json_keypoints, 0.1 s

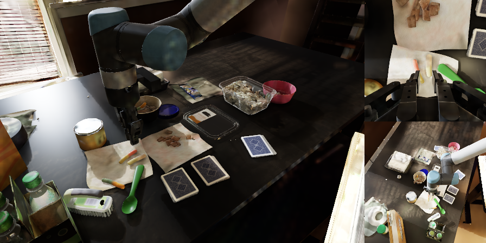R 597 196 86, 0 0 -100, -95 31 0, 21. Camera 190 499 473, 50 -64 -58, -80 -60 -3
{"arm": {"points": [597.4, 196.0, 206.1, 616.5, 189.3, 86.0, 577.6, 202.2, 86.1]}}

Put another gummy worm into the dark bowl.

{"arm": {"points": [590.3, 202.2, 191.3, 608.7, 195.6, 71.1, 570.4, 208.9, 71.4]}}
